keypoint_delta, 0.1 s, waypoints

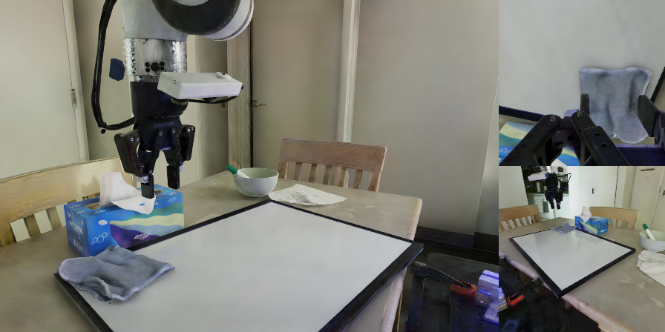R -140 144 501, -2 100 5, -53 3 -85, 51. Camera 325, 0 21 98, 100 0 0

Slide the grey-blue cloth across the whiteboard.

R429550522499501491505499501
